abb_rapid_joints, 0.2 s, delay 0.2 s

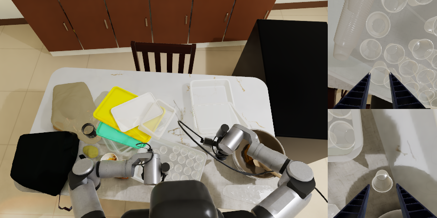R joints -56 -72 61 -104 -77 72 -109, 355 -286 52, 4 7 -100, 91 -42 1, 51. L joints -64 40 -68 -121 60 94 -11, 252 58 59, 8 0 -100, 15 -99 1, 38. Camera 72 7 1215, 44 -1 -90, -6 -100 -2
T_ROB_R: MoveAbsJ [-56.3,-71.8,61.3,-103.7,-76.8,72.1,-108.8], vmax, fine, tool0;
T_ROB_R: g_MoveTo 51.2;
T_ROB_L: MoveAbsJ [-63.6,39.6,-67.8,-121.4,60.3,94.0,-11.5], vmax, fine, tool0;
T_ROB_L: g_MoveTo 37.9;

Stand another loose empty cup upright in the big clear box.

T_ROB_R: MoveAbsJ [-55.4,-70.4,62.1,-101.8,-76.0,70.8,-109.5], vmax, fine, tool0;
T_ROB_R: g_MoveTo 35.0;
T_ROB_L: MoveAbsJ [-64.0,39.7,-71.6,-119.2,58.8,90.6,-11.4], vmax, fine, tool0;
T_ROB_L: g_MoveTo 35.9;
